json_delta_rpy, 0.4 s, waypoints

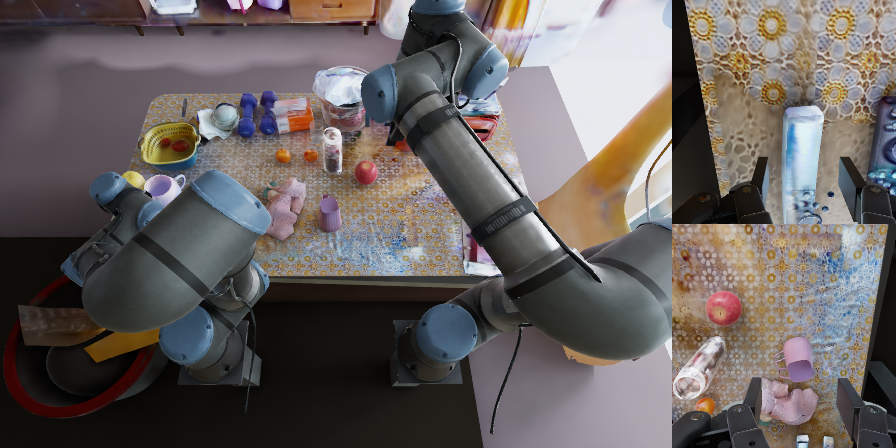R 410 -168 377, 0 13 -99, -100 1 0, 54. L 287 394 46, 1 -21 -98, 100 0 1, 49. Camera -183 -45 1019, 49 0 -87, 0 -100 0

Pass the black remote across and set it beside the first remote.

{"right": {"position": {"x": 0.1, "y": 0.2, "z": -0.3}, "rotation": {"roll": -0.1, "pitch": 0.0, "yaw": 0.0}}, "left": {"position": {"x": 9.2, "y": 2.3, "z": 86.8}, "rotation": {"roll": 0.2, "pitch": -0.1, "yaw": 0.0}}}
